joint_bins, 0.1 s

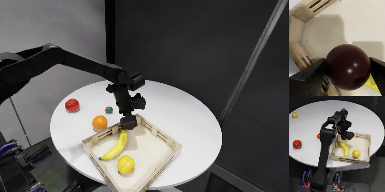R joints -12 131 106 -50 7 29, 488 -127 86, 24 -17 -96, -67 -74 -4, 48. Camera 127 -410 475, 75 47 -47, 58 -81 11

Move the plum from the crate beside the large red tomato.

134 122 122 128 123 107 111
